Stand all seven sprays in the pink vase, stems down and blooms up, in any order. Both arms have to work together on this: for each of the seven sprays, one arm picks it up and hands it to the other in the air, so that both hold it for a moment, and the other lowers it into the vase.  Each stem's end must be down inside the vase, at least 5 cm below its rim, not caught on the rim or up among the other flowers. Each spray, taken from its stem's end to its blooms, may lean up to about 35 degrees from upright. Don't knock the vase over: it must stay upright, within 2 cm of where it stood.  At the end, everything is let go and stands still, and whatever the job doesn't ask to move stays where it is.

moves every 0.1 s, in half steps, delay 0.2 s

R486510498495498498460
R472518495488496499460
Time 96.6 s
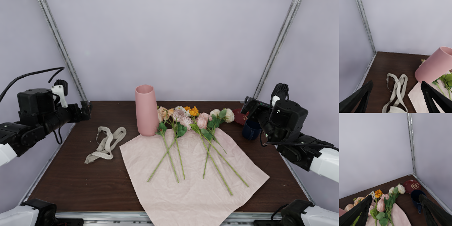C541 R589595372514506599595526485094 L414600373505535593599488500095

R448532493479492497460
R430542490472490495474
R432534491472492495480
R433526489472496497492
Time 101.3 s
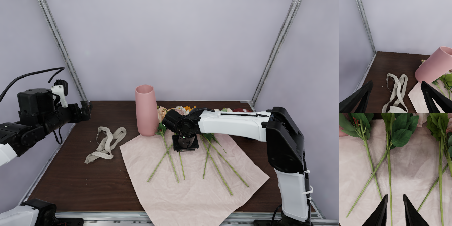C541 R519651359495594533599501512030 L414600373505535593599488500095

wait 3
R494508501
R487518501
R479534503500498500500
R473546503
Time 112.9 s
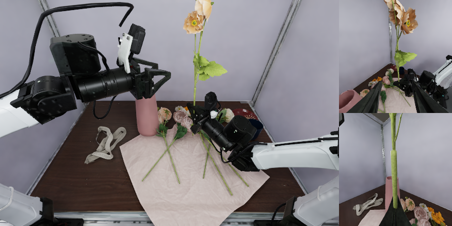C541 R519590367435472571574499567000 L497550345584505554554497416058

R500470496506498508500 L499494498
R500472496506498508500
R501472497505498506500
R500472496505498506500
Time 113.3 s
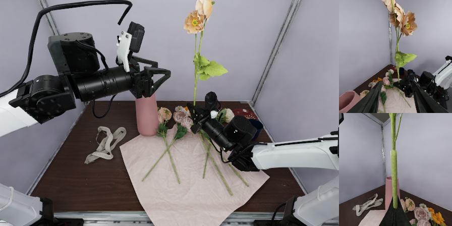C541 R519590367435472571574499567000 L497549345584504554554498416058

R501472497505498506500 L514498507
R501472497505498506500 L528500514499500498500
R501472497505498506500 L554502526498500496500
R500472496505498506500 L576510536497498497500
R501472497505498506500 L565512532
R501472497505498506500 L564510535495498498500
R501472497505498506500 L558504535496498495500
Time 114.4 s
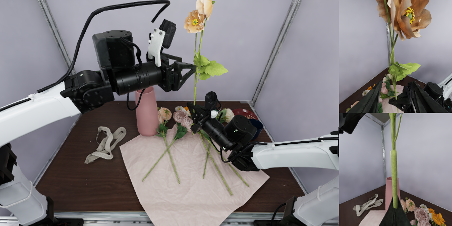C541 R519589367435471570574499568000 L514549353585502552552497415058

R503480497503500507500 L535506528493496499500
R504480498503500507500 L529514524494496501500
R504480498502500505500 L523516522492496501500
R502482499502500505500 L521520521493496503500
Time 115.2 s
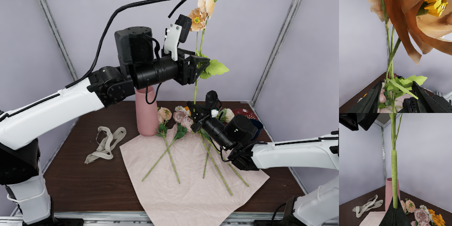C541 R519588367436470570574499567000 L524546358585498552552496415058

R501484497 L516534521490496507500
R500484496 L513536518488496508500
R498486496 L507538516489496509500
R498486495 L505538515489496509460
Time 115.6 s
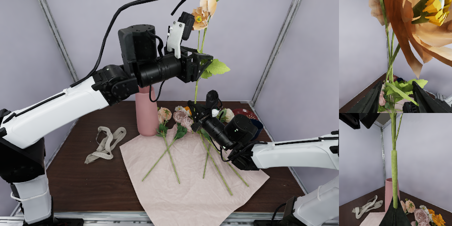C541 R519588368436470571574500567000 L526545359585496552552496415058

R498486495 L504540514489496509460
R498486495 L504538514489496509460
R497492497 L511544506489500509480
R497492497 L514544502489502509486
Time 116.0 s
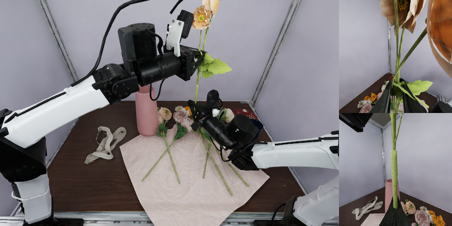C541 R519587368436468570574500567000 L525544361584496554554496416017

R497492497 L512544503487502510489
R497492497 L512546503487502510489
R497492497 L514544502487502510490
R497492497 L514544502486502508490
R497492497 L512544503486502508490
R497492497 L514546502486502508490
R497492499 L514546502486502508490
R499494498 L514546502486504508490
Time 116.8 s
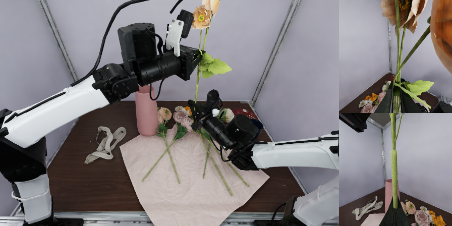C541 R519587368436468570574500567000 L525544361584496555555497416011

R499494498 L514546502486504508490
R498494496 L515546500486504508490
R498494496 L515546500486504508490
R498494496 L515546500486504508490
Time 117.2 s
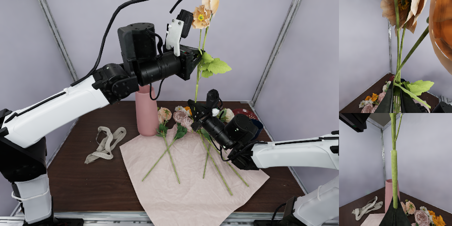C541 R519587368436469571574500567000 L524544361583495555555498417011

R498494496 L515546500484504509490
R498496496 L515546500484504509490
R498496496 L513546500486504508490
R498496496 L513546500486504508490
R499496498 L515546500486504508490
R501496497 L515546500486504508490
R499496498 L515546500486504508490
R498494496 L515546500486504508490
R499496498 L515546500486504508490
R501496497 L513546500486504508490
R501496497 L513544500486504508490
R501494497 L515544500486504508490
R500492496 L514542498486504508490
R500492496 L514542498488504508490
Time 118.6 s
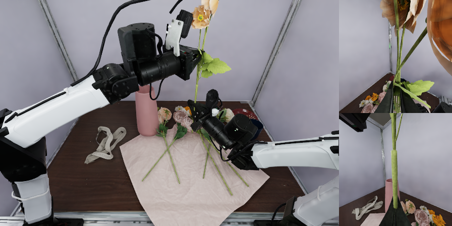C541 R519587368437469571574500567000 L524544362583496555555497417011

R501492497503498501534 L514542498488504508490
R501492497503498501534 L514540498488504508490
R500492496503498503527 L514536496490504507490
R503500497 L503506501
R503504497 L490482502505498498491
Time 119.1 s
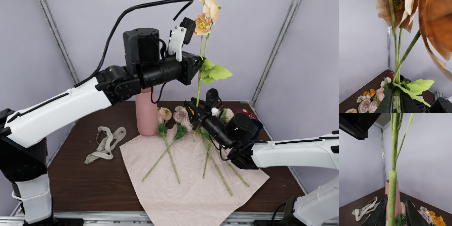C541 R519586368437468571574500567033 L527550361585503553553493416010

R504504498 L488470503508496494491
R504504498 L487470501508496494491
R505504498 L488468503508496494491
R505504498 L488468503508496494491
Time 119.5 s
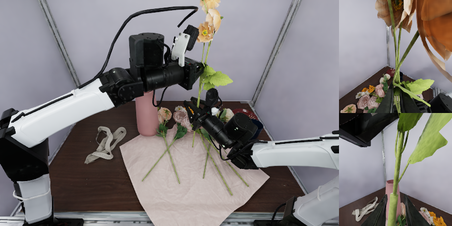C541 R518586368436468570574500567033 L527554360585507553553493415010

R515506489498502501500 L487466501508496494491
R525510478494502501500 L488464503509496491491
R542520457483508501500 L484456503511496491491
R552540441473512499500 L477448504513494490491
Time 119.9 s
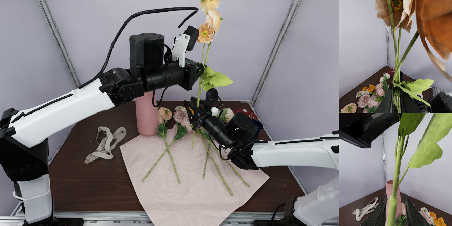C541 R519585367436468570574500568033 L527555360585508552553492415010

R544552456470512496500 L476448504514494492491
R520576482461518496500 L460430505517490490491
R495600504450522492500 L443410506519486489491
R475624512440524490500 L425386508522484486491
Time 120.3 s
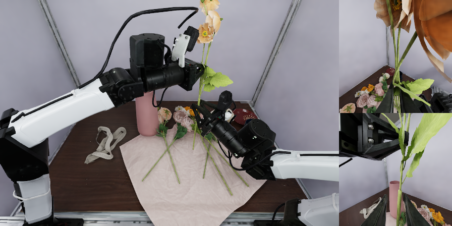C541 R524581356438467571574505567033 L527555360585508552552492415010

R469622514439526491500 L407362507527480483491
R485590520454524495500 L411362503527482481491
R499562522470520496500 L418374504527482481491
R508550518479516497500 L425388510524482485491
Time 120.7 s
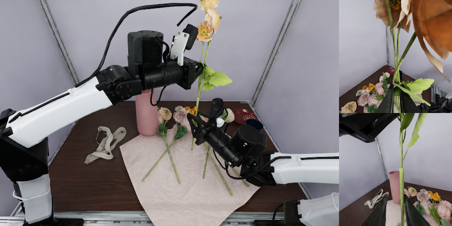C541 R520592354442485580579517559033 L526552359585508552553492415010

R495556513472518497500 L416386514526478486491
R480568509462520498500 L403374518528476485491
R479564507466516498500 L407382518526476486491
R491562509472516495500 L412386514526478486491
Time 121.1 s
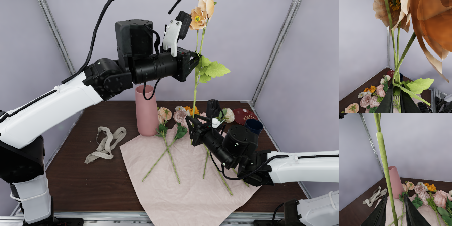C541 R520596355448493585582522552033 L522546359584504554554492416010

R496572511467520495500 L400378512528476485491
R484576507461522496500 L389370511530474484491
R483566506466518498500 L396380512528476485491
R495560504476514496500 L407392509526478486491
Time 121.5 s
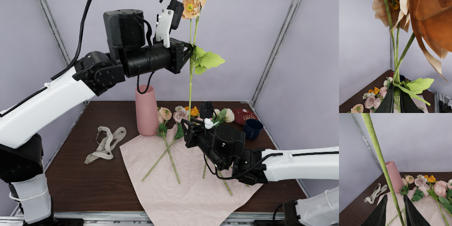C541 R516601354452503588585529545033 L517540360582501557557494418010

R510558507481514493500 L418402504525480487491
R500564504473516495500 L407398509526478486491
R484574503463520495500 L388388514528474485491
R486566502469518494500 L391390512528474485491
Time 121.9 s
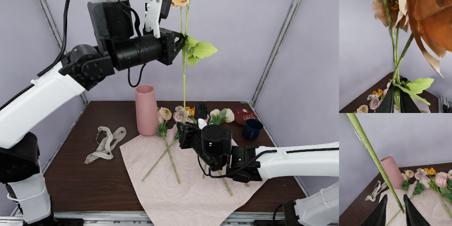C541 R514605354455511589586534539033 L512534361580498559559495420010

R499560503477516493500 L401396505526478486491
R513558500482514490500 L415398497526480486491
R503564503474518492500 L402398503528478485491
R488572503466522493500 L382394512530474484491
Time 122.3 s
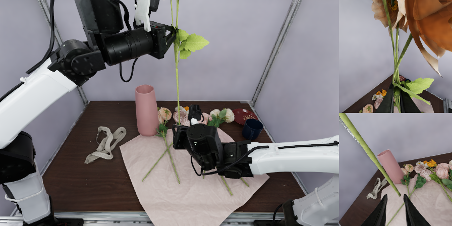C541 R510609353459522588587539530033 L506530363578495563563497422010

R490566502471520494500 L387402512528474485491
R502566499476518491500 L400408506527476488491
R507574497472520491500 L399412504529478487491
R496574500464524492500 L390418515529474487491
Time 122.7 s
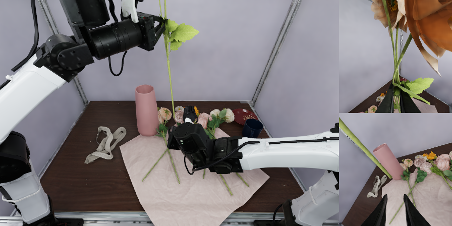C541 R506614352463532587588543522033 L498525365574491566567498425010

R491568500466522493500 L392422518529474487491
R494582496463522491500 L380412517533474485491
R498594490458522490500 L380406511535476484491
R500584491463520491500 L391414508533478485491
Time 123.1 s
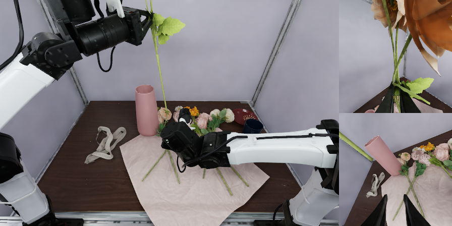C541 R503618352469543585588546510033 L489522369569488571572499430010

R499590492461520491500 L391418517532476488491
R504598489456522489500 L394424524532476488491
R506584493463520491500 L409432522528478489491
R506594495458522490500 L418448537524476491491
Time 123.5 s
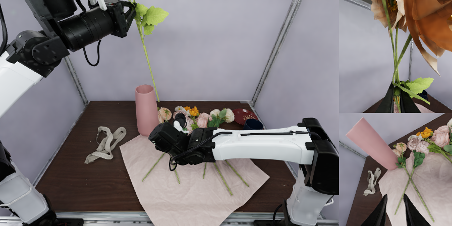C541 R499625350474556578589546497033 L478518374563481575576499435009

R513602494456524489500 L431456542521478493491
R514586498462522489500 L441458535519480494491
R517592499462522489500 L451468542515480495491
R523592496464522488500 L464472536514484496491
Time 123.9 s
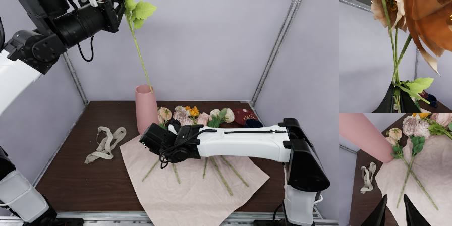C541 R495632348477567570588546485033 L471516380558478578580500440009

R521586497465522490500 L462464528515484495491
R524572500473518488500 L458452515519486494491
R526568499475516487500 L454440501521486493491
R526560499477516488500 L455436494523488492491
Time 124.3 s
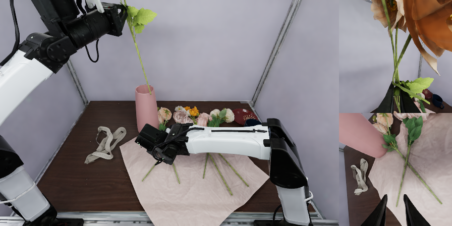C541 R492641347481579559586542471033 L470522389555482582583500444009

R522556501480516489500 L457434493523488492491
R525556502482514489500 L458438495521488493491
R527556501483514486500 L459442497521488493491
R527550501485512487500 L461442496521488493491
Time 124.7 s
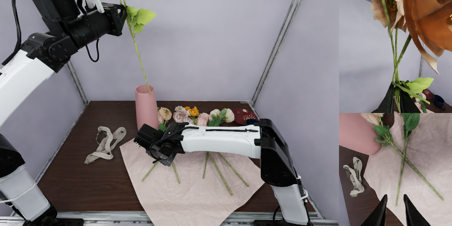C541 R491645346483583552585540465033 L469521391554482582584500445009

R526548504485514487500 L460444494519488494491
R528550503485514487500 L462444493519488494491
R528548505487512486500 L462444493519488494492
R530544504490512487500 L461442491521488493491
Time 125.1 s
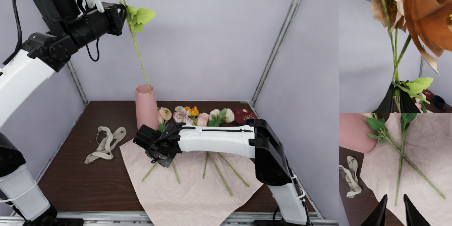C541 R491648346484586548584538461033 L469521391554481582584499445009

R532538503492510486500 L461442491521488493492
R530534504494510487500 L460442490521488493492
R530532504494508487500 L460442490519488494492
R531532506496508486500 L461444491520488495492
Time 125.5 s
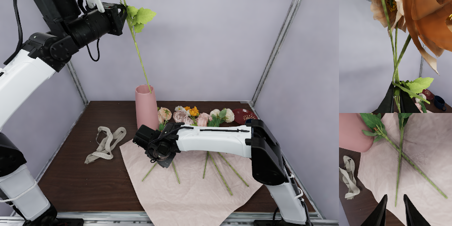C541 R490650345484587546583537459033 L469521391554481582584499445009

R531532506496508486500 L461444491520488495492
R531532506496508486500 L461444491520488495492
R531532506496508486500 L461444491520488495492
R531532506496508486500 L461444491520488495492
R531532506496508486500 L461444491520488495492
R531532506496508486500 L461444491520488495492
R531530506496508486500 L463448491519488494492
R526528504497506488500 L473462493515490495492
R518520501498504490500 L484478494508494499492
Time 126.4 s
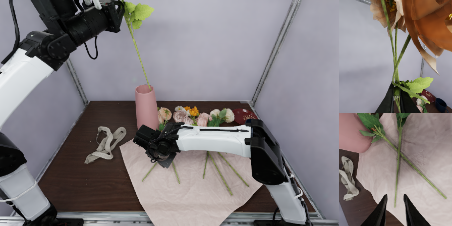C541 R491651346486588545583535457033 L467518391552478582584499446009

R513510499499502494500 L489488494504496500492
R511508499 L489492496
R509506500 L489494496
R509506500 L489494496
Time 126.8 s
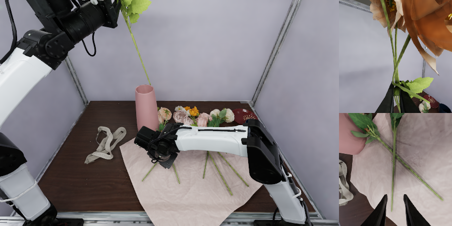C541 R493653346489589544583532455033 L466515391551473582585500447009

R506506499 L491494495
R508506499 L491494495
R508506499 L491494495
R506506499 L491494495
R509506500 L491494495
R507506501 L492494497
R508506499 L494494496
R509506500 L494496496
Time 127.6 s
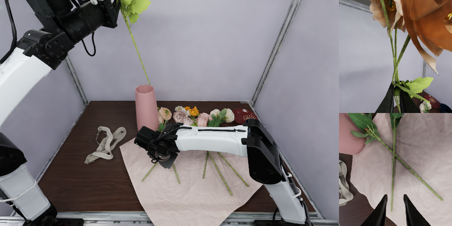C541 R493653346489589544583532455033 L466515391550473582585501448009

R508506499 L495494494
R507506501 L496496495
R503516507501504497500 L487502501502498499492
R500526513502506499500 L480508509500496500492
R489544525503510503500 L467524524499494498492
R479556536507512506500 L458536534497494499492
R474558540508512507500 L463556543496496500492
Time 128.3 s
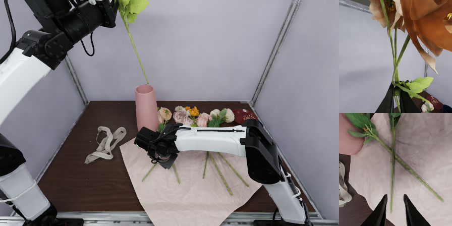C541 R494654346490589544583531454033 L464515392549473583586501449009

R473552541509510509500 L471566546496498500492
R475536536510508508500 L502574534495502502492
R474522534511506510500 L528578522495506502492
R476510529510504508500 L539562509498508501492
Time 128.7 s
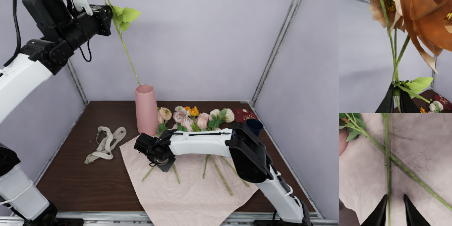C541 R492666349493590543581530450033 L455524401543477587590502457009

R478510525510504508500 L541560503499506503492
R482514524507502506500 L546558499500506504492
R488518521506502504500 L544550495500506504492
R489516518506502504500 L544560500499504507492
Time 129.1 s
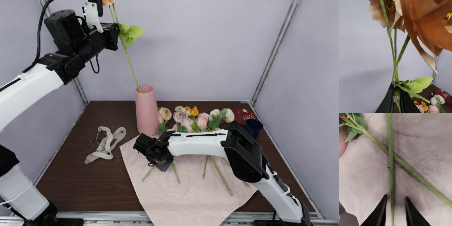C541 R490668352492589545580533450033 L458537405544482588590502456009

R490516516506502504500 L544566504495502509492
R491516515505502502500 L542566505495500509492
R493516514 L544576509492500512492
R493516514 L544588515491500513492
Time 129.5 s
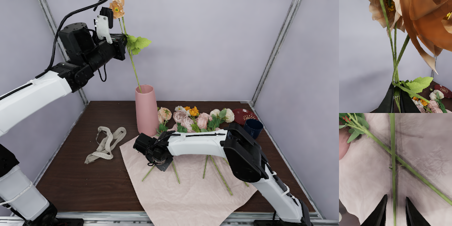C541 R490668352491588546579534450033 L463546406545485588589505455009

R494516511 L541590519490500511492
R494516511 L541604523486500513492
R494516511 L541612523485502511492
R494516511 L537602518487502510492
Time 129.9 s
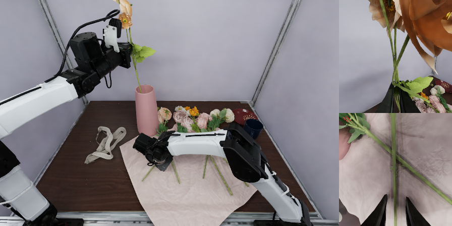C541 R489668353491588546579534450033 L466554407545490589589508455009

R494516511 L535606519484502509492
R494516511 L535606519484502509492
R494516511 L533592514485502507492
R494516511 L532598516483502506492
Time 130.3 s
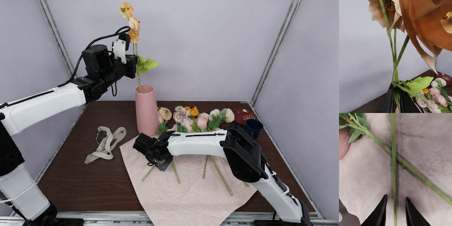C541 R489668353491588546579534450033 L468567410545498589589510455009

R496516511 L531594515482502504492
R496516511 L528584514486502502492
R495516509 L525582513483502501492
R495516509 L525574511484502499492
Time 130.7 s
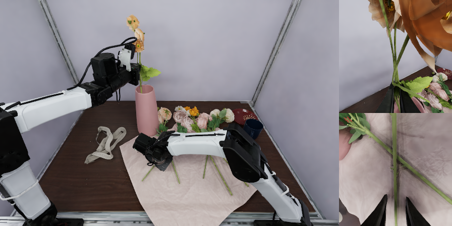C541 R489668353491588546579534450033 L470577413545504589589510455009

R496516511 L522566510484502499492
R495516509 L520562506486502498492
R495516509 L520560504486502498492
R495516509 L518558505486502498492
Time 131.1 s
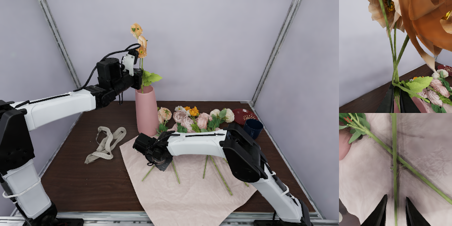C541 R489668353491588546579534450033 L471584414544509589589510455009

R496516511 L518556505486502498492
R496516511 L518556505486502498492
R495516509 L518556505486502498492
R495516509 L515552504486502498492
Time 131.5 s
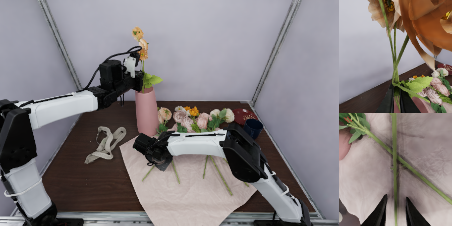C541 R489668353491588546579534450033 L472587415544511589589508455009

R495516509 L513546500488502499492
R495516509 L514540498488502499492
R496516511 L516538497490502498492
R496516511 L514538498490502498492
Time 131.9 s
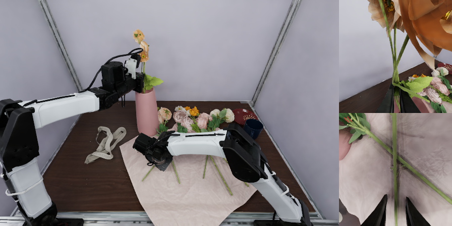C541 R489668353491588546579534450033 L472589416544513589589507455009

R495516509 L513538499490502498492
R495516509 L513538499490502498492
R495516509 L514538498490502498492
R495516509 L514538498491502500492
R495516509 L514538498491502500492
R495516509 L514538498491502500492
R495516509 L514536498491502500492
R495516509 L513538499491502500492
R495516509 L513536499491502500492
R495516509 L512532497491502500492
R495516509 L512528497493502499492
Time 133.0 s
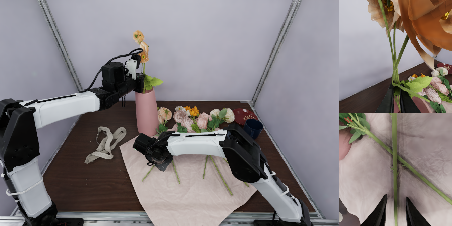C541 R489668353491588546579534450033 L472590416544513589589506455009

R495516509 L511526495493502499492
R495516509 L511526495493502499492
R495516509 L512528497493502499492
R495516509 L512526497493502499492
R495516509 L511526495493502499492
R495516509 L512526497493502499492
R495516509 L511526495493502499492
R495516509 L512526497494502501492
R497516508 L511526495494502501492
R495516509 L511526495494502501492
R497512508503502501466 L512522497494502501524
R495508509503502501466 L512516497494502501524
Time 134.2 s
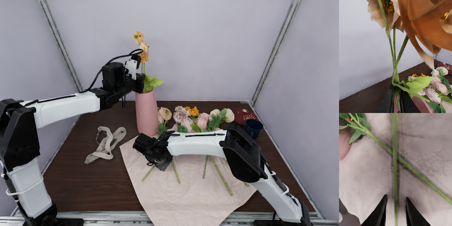C541 R489668353491588546579535450033 L472590416544513589589506455009

R497508508501500502481 L512510497494502501521
R498500505 L511504495494502501500
R498500505 L512498497494502501500
R497502503 L512492497494502501500
